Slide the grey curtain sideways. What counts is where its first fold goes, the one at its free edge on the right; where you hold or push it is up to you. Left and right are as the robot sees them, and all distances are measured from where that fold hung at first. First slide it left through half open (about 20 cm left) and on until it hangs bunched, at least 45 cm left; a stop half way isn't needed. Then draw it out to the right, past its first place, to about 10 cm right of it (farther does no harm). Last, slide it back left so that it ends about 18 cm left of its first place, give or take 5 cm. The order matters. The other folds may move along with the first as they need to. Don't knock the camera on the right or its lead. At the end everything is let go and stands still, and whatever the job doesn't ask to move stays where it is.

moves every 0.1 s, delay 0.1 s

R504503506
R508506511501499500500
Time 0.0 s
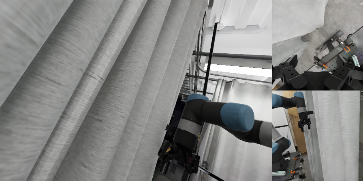C488 R549539354499600499598501521085

R519511527503496501500
R529517540505494501500
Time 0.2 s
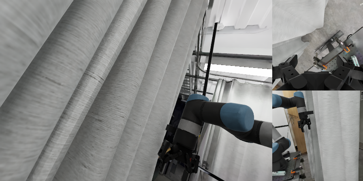C488 R550539355499600500598501522085

R541519556509490502500
R549520568511488503500
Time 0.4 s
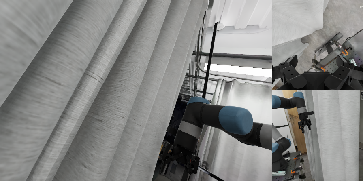C488 R553541360498600502597501524085

R553519576513486503500
R555517581514484504500
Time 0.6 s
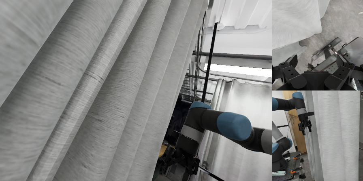C488 R556542366497600505596501527085

R554514584516482505500
R553513587516481506500
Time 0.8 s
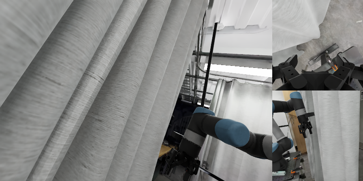C488 R564545378494599512594501535085

R549510589518479508500
R546509591519478509500
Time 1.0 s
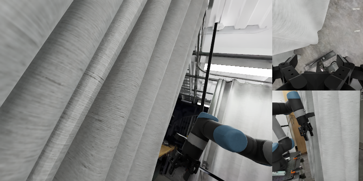C488 R570546389490598518591501542085

R538506592520475511500
R531504593520474513500
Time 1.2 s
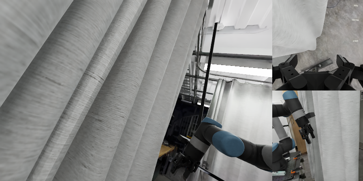C488 R575547400484596524586501551085

R518502587520473515500
R508499581520473516500
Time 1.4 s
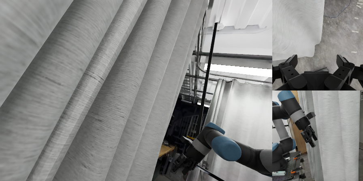C488 R578547408479593529582501557085

R500498565517477514500
R494497550514480512500
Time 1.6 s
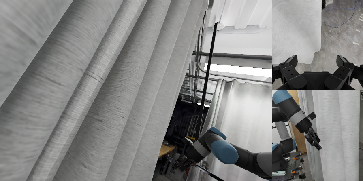C488 R580547421467588534573501569085

R494498532509487508500
R496499519505492505500
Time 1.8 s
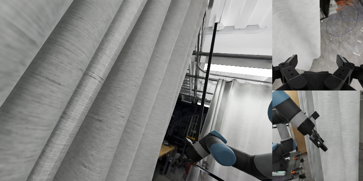C488 R579547428459584536566500575085

R498500510503496503500
R499500505
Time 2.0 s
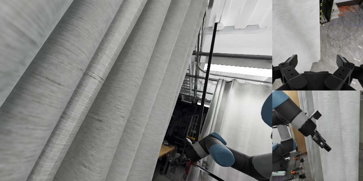C488 R578547430456582536563500577085

R500500502
hold
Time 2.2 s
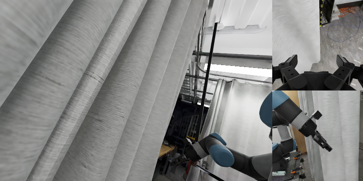C488 R578547431454581537562500578085

hold
hold
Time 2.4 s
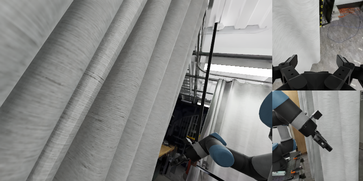C488 R578547431454581537562500578085

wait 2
R497500501501498503500
R495500503503495506500
R488498507508490513500
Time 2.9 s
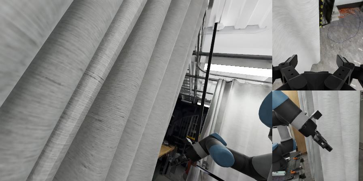C488 R578546432453580537562500579085

R482497510512486519500
R476495513515483524500
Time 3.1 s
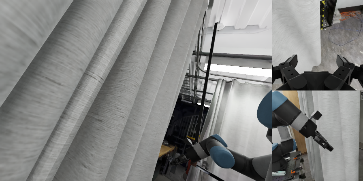C488 R577546432448577537559501581085

R472494515517481527500
R466493517518480529500
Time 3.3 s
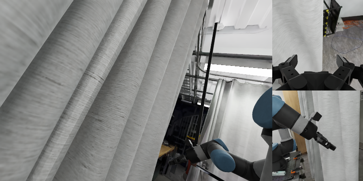C488 R574546434439570537553501585085

R461492519519479530500
R455493520517481527500
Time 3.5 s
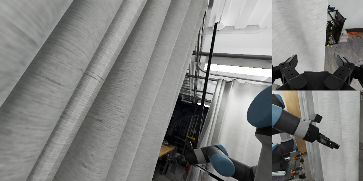C488 R570545436428559536545501589085

R450494522515484524500
R449495521510489517500
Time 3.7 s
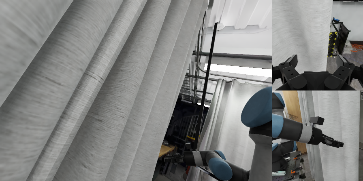C488 R565544438418547534538499593085

R450496519507493511500
R458497515504496506500
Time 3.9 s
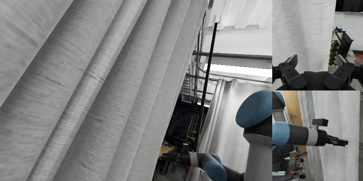C488 R560544440414540532534498594085

R466498511502497503500
R476499507
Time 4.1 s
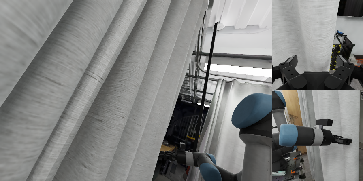C488 R555543443412535531532497595085

R485499504
R491499502
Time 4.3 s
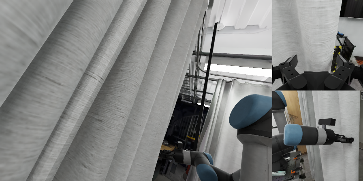C488 R551543444411534530531497595085

R494499501
R496499500
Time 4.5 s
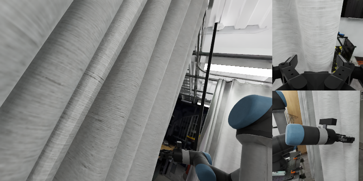C488 R550543444411534530531497595085

R497499500
R497500499
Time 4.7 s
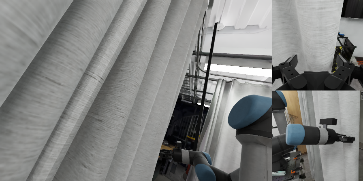C488 R549543444411534530530497595085

R498500499
hold
